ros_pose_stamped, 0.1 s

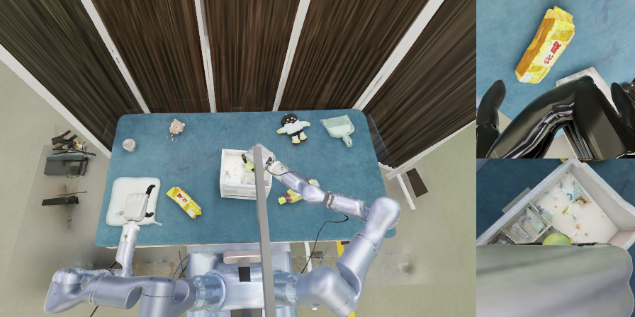R 452 -39 250, -14 37 -92, 74 65 15, 32, tips -8 99 115, -25 126 140, -26 84 88, -42 83 81, -55 84 64. L 331 366 179, 32 -52 -79, 90 -10 43, 104, tips 31 70 134, 44 161 135, 36 81 79, 48 81 65, 66 80 60. Camera 60 36 1229, 40 -3 -92, -2 -100 2
right_pose: {position: {x: 0.4520, y: -0.0395, z: 0.2504}, orientation: {x: -0.392, y: -0.897, z: -0.147, w: 0.141}}
right_gripper: {position: 0.0319}
right_thumb: {thumb_x: -0.0084, thumb_y: 0.0991, thumb_z: 0.1147}
right_index: {index_x: -0.0250, index_y: 0.1263, index_z: 0.1402}
right_middle: {middle_x: -0.0262, middle_y: 0.0841, middle_z: 0.0882}
right_ring: {ring_x: -0.0418, ring_y: 0.0827, ring_z: 0.0810}
right_little: {little_x: -0.0548, little_y: 0.0843, little_z: 0.0637}
left_pose: {position: {x: 0.3311, y: 0.3662, z: 0.1787}, orientation: {x: 0.739, y: 0.591, z: -0.040, w: 0.321}}
left_gripper: {position: 0.1040}
left_thumb: {thumb_x: 0.0310, thumb_y: 0.0704, thumb_z: 0.1339}
left_index: {index_x: 0.0442, index_y: 0.1612, index_z: 0.1348}
left_middle: {middle_x: 0.0364, middle_y: 0.0808, middle_z: 0.0787}
left_ring: {ring_x: 0.0480, ring_y: 0.0814, ring_z: 0.0650}
left_little: {little_x: 0.0662, little_y: 0.0798, little_z: 0.0597}

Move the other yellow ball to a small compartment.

right_pose: {position: {x: 0.4536, y: -0.0423, z: 0.2440}, orientation: {x: -0.390, y: -0.899, z: -0.148, w: 0.135}}
right_gripper: {position: 0.0000}
right_index: {index_x: -0.0250, index_y: 0.1267, index_z: 0.1403}
